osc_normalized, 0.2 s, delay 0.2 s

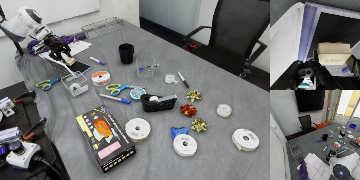R 443 268 45, 32 -51 -80, 86 52 1, 52. Camera 265 -724 608, 40 62 -67, 81 -58 -5

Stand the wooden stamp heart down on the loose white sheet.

[-0.004, -0.001, -0.033, 0.007, -0.004, -0.006, 0.72]
